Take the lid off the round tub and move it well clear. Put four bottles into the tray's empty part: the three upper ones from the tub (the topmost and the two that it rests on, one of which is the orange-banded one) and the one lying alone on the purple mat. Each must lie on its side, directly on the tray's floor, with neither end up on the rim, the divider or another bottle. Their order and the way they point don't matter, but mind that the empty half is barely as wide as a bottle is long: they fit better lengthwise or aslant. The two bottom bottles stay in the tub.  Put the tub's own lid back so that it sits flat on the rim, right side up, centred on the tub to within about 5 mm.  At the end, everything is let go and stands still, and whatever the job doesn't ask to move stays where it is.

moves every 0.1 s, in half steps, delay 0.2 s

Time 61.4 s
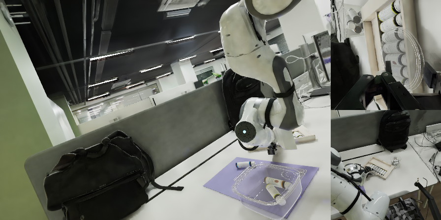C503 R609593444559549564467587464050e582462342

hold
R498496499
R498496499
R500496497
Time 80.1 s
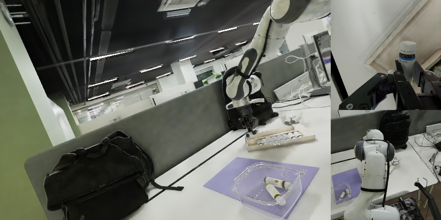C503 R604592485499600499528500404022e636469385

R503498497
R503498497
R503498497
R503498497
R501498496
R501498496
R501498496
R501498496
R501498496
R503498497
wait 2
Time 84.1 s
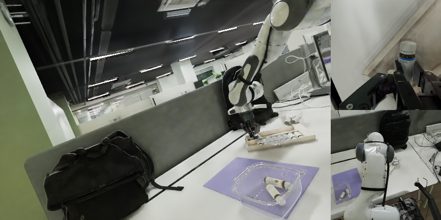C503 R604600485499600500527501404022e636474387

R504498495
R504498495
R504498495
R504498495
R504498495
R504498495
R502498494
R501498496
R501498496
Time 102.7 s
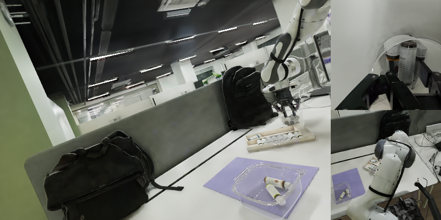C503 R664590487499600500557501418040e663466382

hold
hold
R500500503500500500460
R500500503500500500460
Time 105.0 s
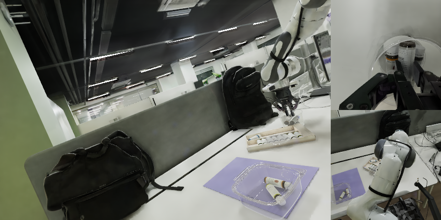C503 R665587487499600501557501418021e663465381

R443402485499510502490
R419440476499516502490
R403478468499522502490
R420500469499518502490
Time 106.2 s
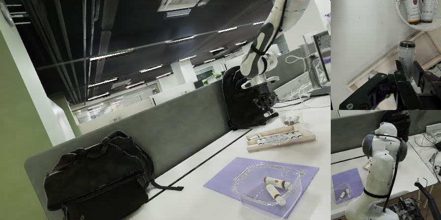C503 R634572483502600500545499410021e651454377

R446542487505520497490
R455552492505516497490
R474546500504512498490
R486550504506510499490
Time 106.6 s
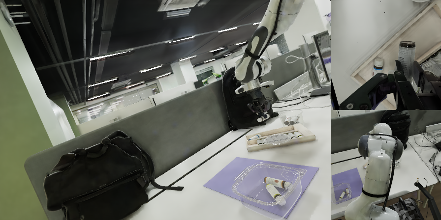C503 R623575480503600500538499407021e646454377

R492548509506508499490
R495542509506508499490
R494540508504508498490
R491536508504506498490
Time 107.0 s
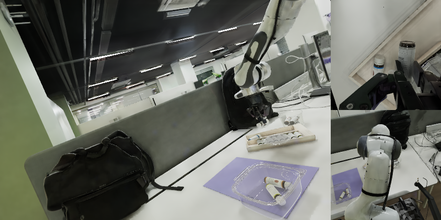C503 R620581479503600500535499406021e644456378

R490532510504506498490
R491526511506506499490
R493524512506506499490
R494524513507506498490
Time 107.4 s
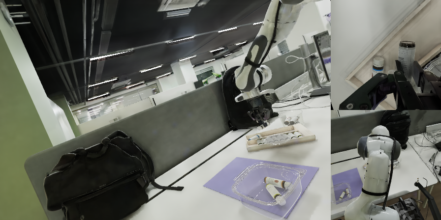C503 R619585478503600500534499406021e644458380

R496524512505506497490
R496524512504506498490
R496522512504506498490
R497518513504506498490
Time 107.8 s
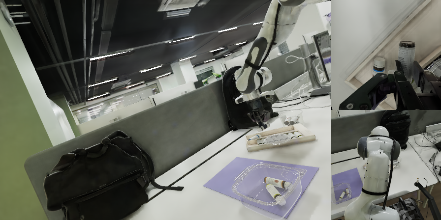C503 R618587478503600500534499406021e643459380

R499514514506506499490
R497512516506506499490
R497510516506504499490
R499510514504504498490
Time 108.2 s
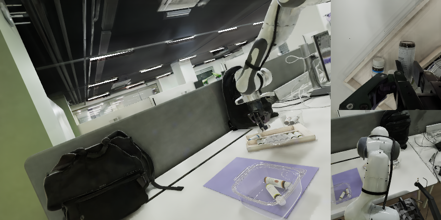C503 R618588478503600500533499406021e643460381

R498510512
R498508509
R498504509
R499500504
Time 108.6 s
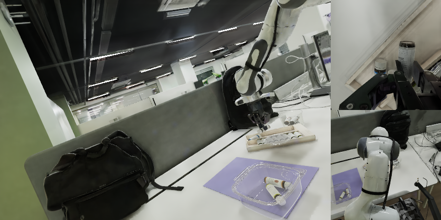C503 R618589479504600501532500405021e642460381

hold
hold
hold
hold
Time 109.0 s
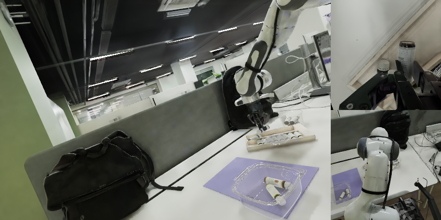C503 R618590480504600502531501405021e642461382

hold
R501510498
R500520500499498502490
R500528500
R500532503
R499524504
R501520506
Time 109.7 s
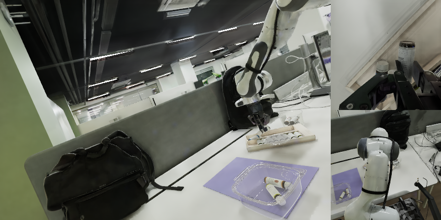C503 R618592479504600501531500405021e642462382

R499518504
R499514504
R499514504
R499514504
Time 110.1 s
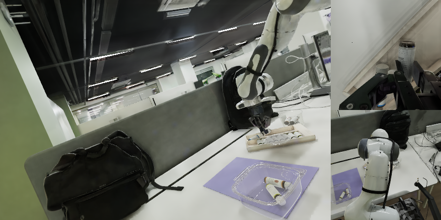C503 R618595479504600501532500405021e642464383

R499514504
R499514504
R499512504
R498510506
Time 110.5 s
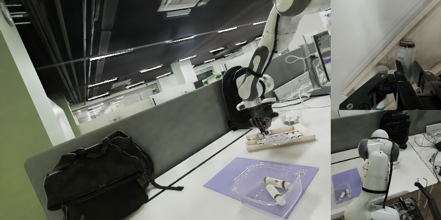C503 R618597479504600501532500405021e642465384

R498506506
R498504506
R499502504
R499502504
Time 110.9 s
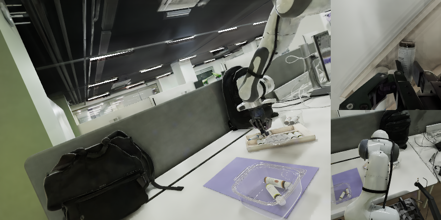C503 R618598479504600501532500405021e642466384

hold
R500500503502498501514
R500500503502498501510
R500500503502498501510
hold
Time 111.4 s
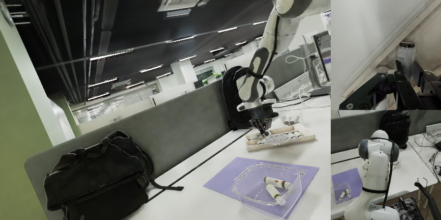C503 R618598480503600502532500405025e642466384

R501482496
R501462496
R508436496
R515412494497496500500
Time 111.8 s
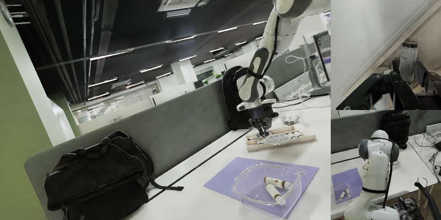C503 R618598481503600503532501405031e642466384

R543390488494492501500
R569376481493488502500
R588402476492482504500
R598434471491480505500
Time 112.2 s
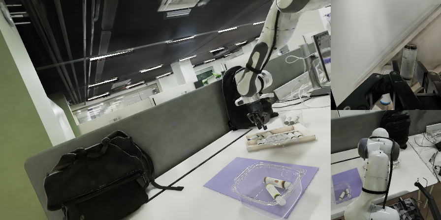C503 R621588484504600505534503406031e643462382

R586466464489480507500
R578490463488480508500
R573496464490480510500
R548496466490486510500
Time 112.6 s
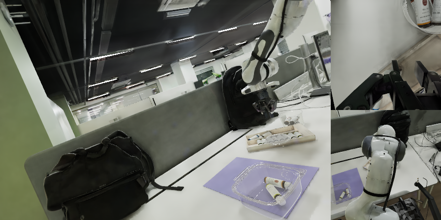C503 R637578486505600505543503410031e650457379

R542494470492488509500
R535494472492488509500
R526496474492490509500
R523496475492490509500
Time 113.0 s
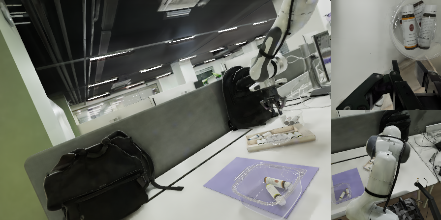C503 R648579485504600504550502413031e655457378

R519498477492492509500
R514498476492492509500
R506498477492494509500
R503498477492496509500
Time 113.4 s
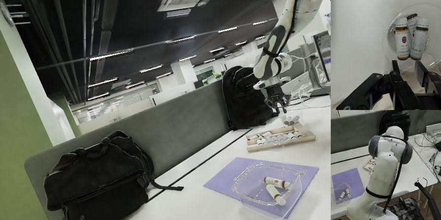C503 R654579485503600504554502416031e658457378

R502498478492496509500
R503498480492496509500
R501498480492496509500
R499498482492498509500
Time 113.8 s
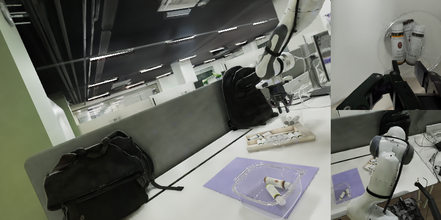C503 R657579485503600504556501417031e660457377

R498496483492498509500
R493496484492498509500
R490496484492498509500
R488496486492500509500
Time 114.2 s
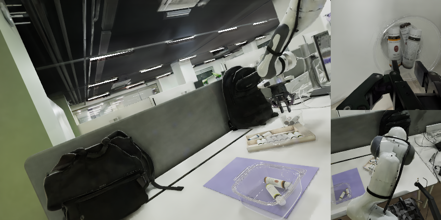C503 R659579484503600503557501418031e660457377

R486496486492500509500
R487496487492500509500
R487494487492500509500
R490494490497500507500
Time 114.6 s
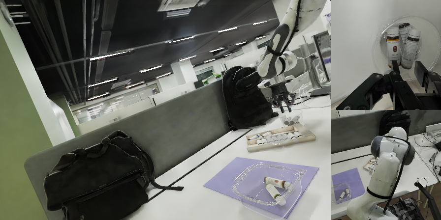C503 R659579484503600503558501418031e661457377

R495496493
R498498496
R498500496
R498500496
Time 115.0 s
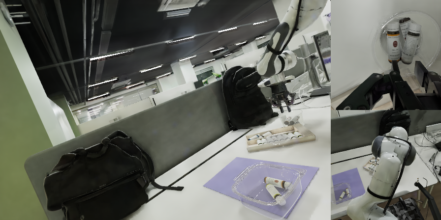C503 R658579483499600501558501418031e662457377

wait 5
R513514500491506492500
R526526506482512488500
R537536514475518483500
R541542528476520478500
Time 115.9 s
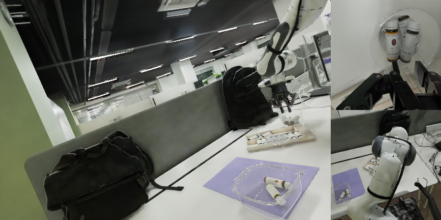C503 R658579481499600498558499418031e662458378

R538546533479520478500
R536548534482518478500
R533546529489512481500
R528540525494508485500
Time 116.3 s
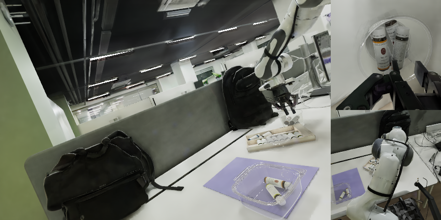C503 R662584481503599485551485415031e660465382

R524528522498506486500
R522522515500506487500
R520518513500504487500
R517512511502504488500
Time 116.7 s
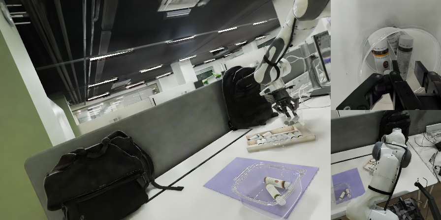C503 R664590482505598481549481415031e659473386

R518514509502504488500
R517516508502504488500
R517520508502504488500
R517522508502504488500
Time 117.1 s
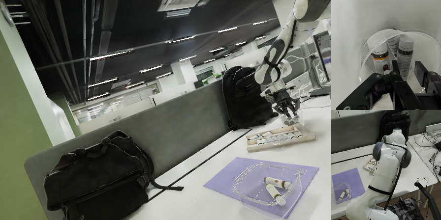C503 R664591482505598480548480415031e659474386

R517522508502504488500
R515522507502504488500
R514522508502502488500
R514520508503502490500
R512520510503502490500
R512520510503502490500
R512520510503502490500
R510518510503502490500
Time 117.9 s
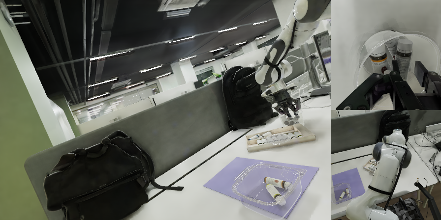C503 R665592481506598480548479415031e659474387

R506512512503502493500
R503504512
R501494511
R501492508
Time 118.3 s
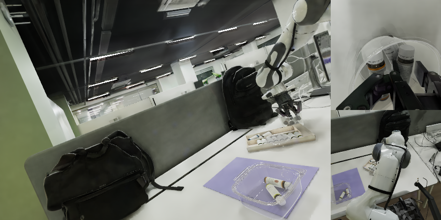C503 R667595481510597480546478414031e659476387

R501492506
R502492504
R502492501
R501494498
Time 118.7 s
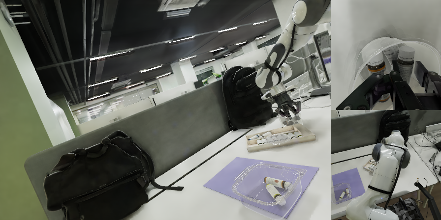C503 R667595482511598481546478414031e658476388

R500496497
R501496496
R501498496
R501498496
R501498496
R501498496
R501498496
R501498496
R501498496
R501498496
R498498496
R498498496499500502469
R498498496499500502469
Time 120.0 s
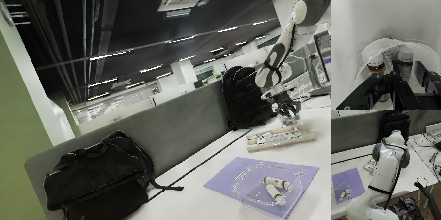C503 R667594483511598481546478414031e658476387

R498498496499500502473
R498498496499500502477
R498498496499500502478
R497498495499500502478
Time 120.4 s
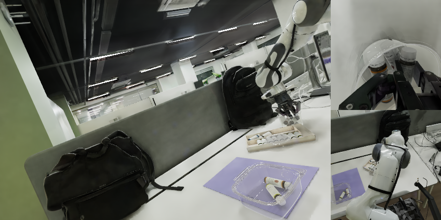C503 R667594483511598481546479414022e658476387

R497498495
R497498495
R497498495
R497498497
R496486502
R495474506
R495454516
R493436525
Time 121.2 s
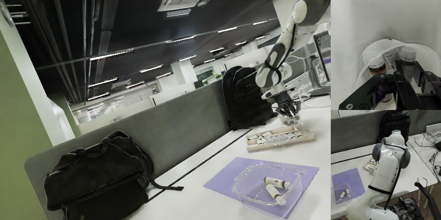C503 R667594482511598481546478414022e658476387

R494410526
R497390523
R467394509506502505490
R438402494510506510490
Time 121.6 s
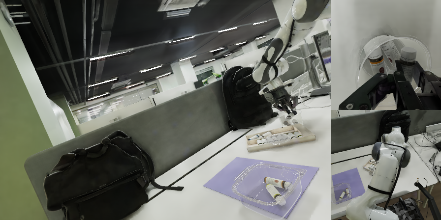C503 R666584484511597480545477414022e658472386

R414442480511510512490
R407476466511514512490
R409502466514516508490
R413518468515516510490
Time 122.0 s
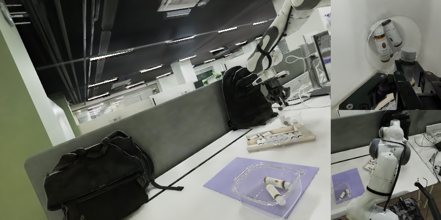C503 R658570484506598483545482412022e656464382

R414522470517518511490
R431518478515516510490
R438526481515516507490
R443536485515514507490
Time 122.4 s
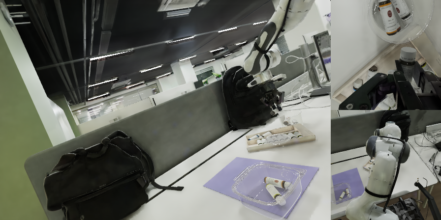C503 R644572478500599487541489409022e655457378

R452548492513514506490
R461556497512512504490
R478542505510510503490
R482542513510508503490
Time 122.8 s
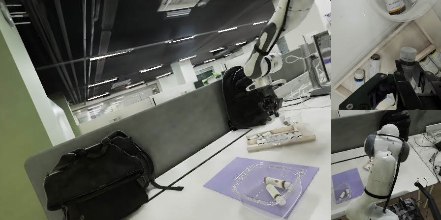C503 R635578474496600491537493407022e654454376

R487540520509508502490
R487538523509508502490
R487538526509506502490
R489536527509506502490
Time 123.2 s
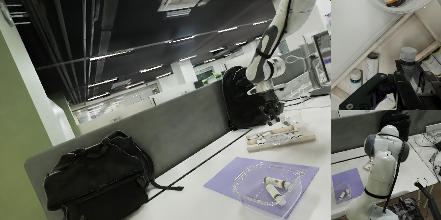C503 R633583471495600493536495407022e654454377

R490534528507506501490
R492528529507506501490
R492528529507506501490
R491528531508506499490
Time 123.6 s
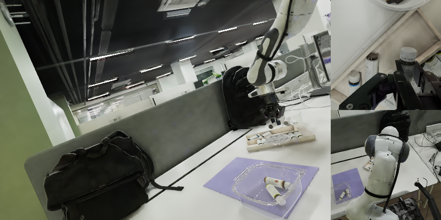C503 R632587471494600493535496407022e654456377

R491526531508506499490
R492526529508506499490
R495524529508506499490
R496520530508506499490
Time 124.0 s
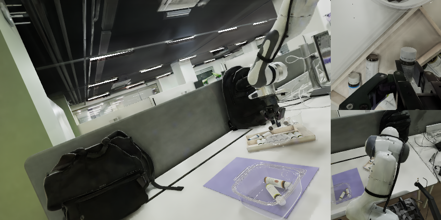C503 R632589471493600493535496406022e654457378

R497516529507504498490
R497514529507504498490
R497514529507504498490
R497514529507504498490
